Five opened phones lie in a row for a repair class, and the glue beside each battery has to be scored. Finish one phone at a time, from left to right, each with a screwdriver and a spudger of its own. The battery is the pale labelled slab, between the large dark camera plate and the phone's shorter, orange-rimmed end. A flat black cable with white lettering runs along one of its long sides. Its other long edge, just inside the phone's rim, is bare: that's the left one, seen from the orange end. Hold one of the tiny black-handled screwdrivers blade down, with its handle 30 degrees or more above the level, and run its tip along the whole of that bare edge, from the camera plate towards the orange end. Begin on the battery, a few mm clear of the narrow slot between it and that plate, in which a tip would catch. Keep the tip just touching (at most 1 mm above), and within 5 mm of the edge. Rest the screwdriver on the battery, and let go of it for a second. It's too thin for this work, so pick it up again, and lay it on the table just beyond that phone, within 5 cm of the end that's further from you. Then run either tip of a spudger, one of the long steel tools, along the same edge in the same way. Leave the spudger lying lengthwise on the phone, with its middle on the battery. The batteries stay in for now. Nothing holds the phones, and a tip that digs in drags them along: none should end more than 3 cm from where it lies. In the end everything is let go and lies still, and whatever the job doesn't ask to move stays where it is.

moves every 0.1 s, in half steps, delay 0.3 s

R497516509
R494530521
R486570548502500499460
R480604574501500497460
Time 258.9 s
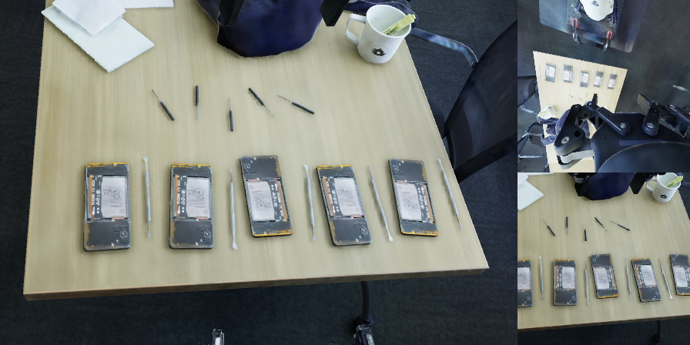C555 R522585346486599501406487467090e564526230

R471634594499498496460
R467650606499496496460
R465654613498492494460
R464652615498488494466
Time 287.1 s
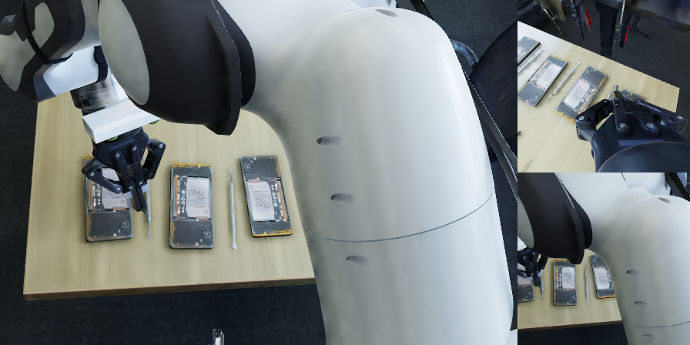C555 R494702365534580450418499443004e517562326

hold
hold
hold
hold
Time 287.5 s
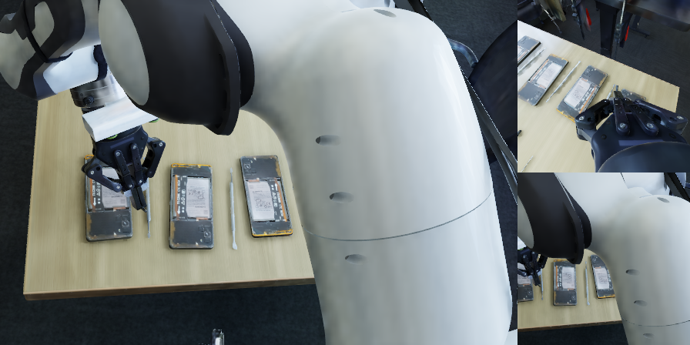C555 R494702365534580450418499443004e516563326

hold
R501498502
R499498503
hold
R499498503
R499498503
R499498503
R499498503
R499500503
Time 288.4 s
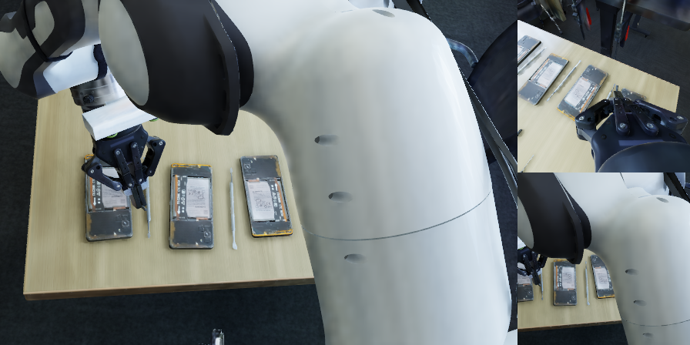C555 R494702366534580451418499443004e516563326

R499500503
R501500504
R501500504
R499500506
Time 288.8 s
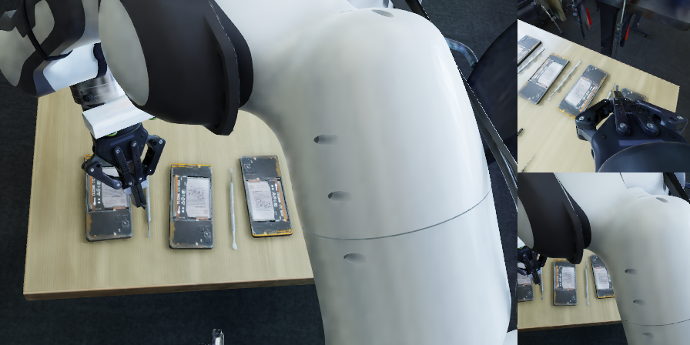C555 R494701366534580451418499443004e516563327

R498500504
R498500504
hold
R499500503
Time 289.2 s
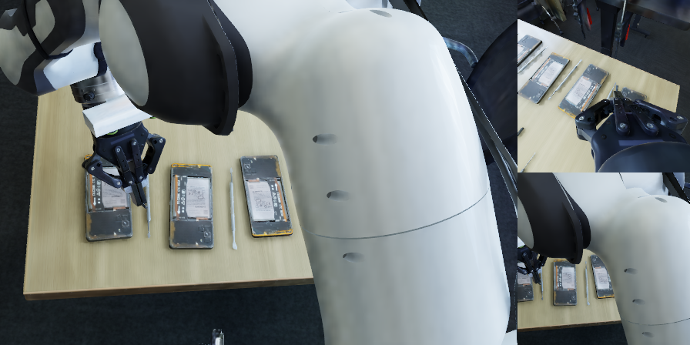C555 R494701367534580450418499443004e516564327

R499500503
R501500504
R499500506
R499500506
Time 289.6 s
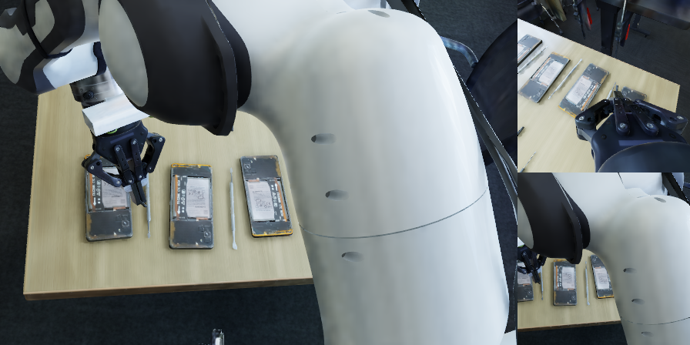C555 R494702367534580450418499443004e516564327

R498500504
R499500503
R499500503
R499500503
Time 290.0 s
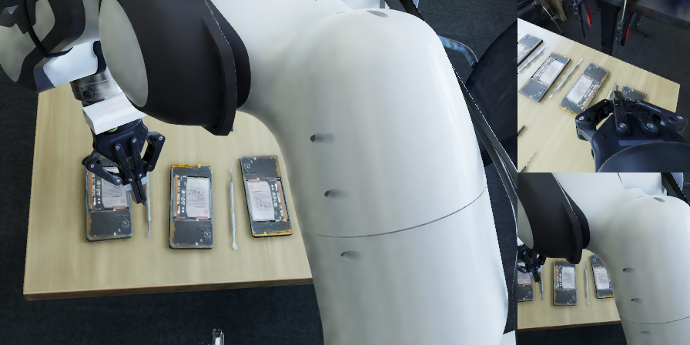C555 R494701368534580450418499443004e516564327

R499500506
R499500506
R499500506
hold
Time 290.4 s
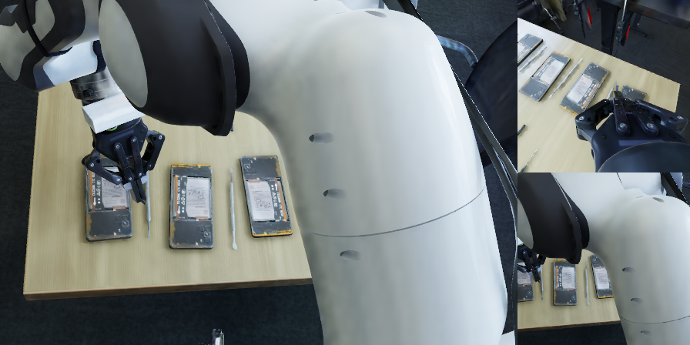C555 R494701369534580450418499443004e516565327

hold
R499500503
R499500503
R501500504
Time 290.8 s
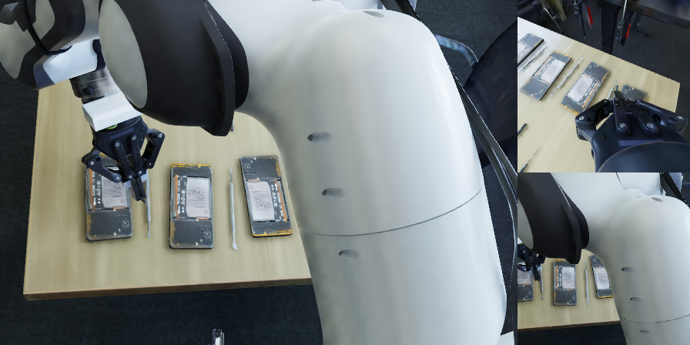C555 R493701369534580450418499443004e516565328

R501500504
R501500504
R498500504
R498500504
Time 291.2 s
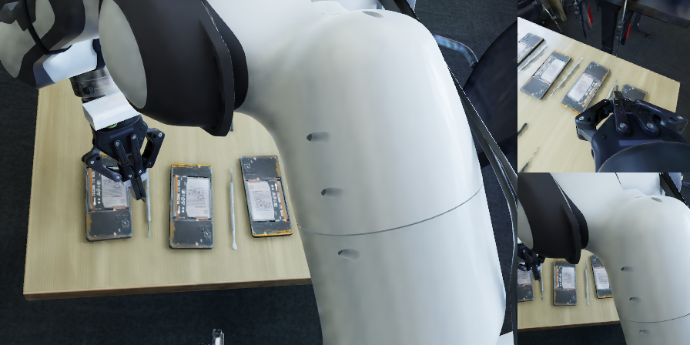C555 R493701370534580450418499443004e516565328

R498500504
hold
R499500503
R501500504
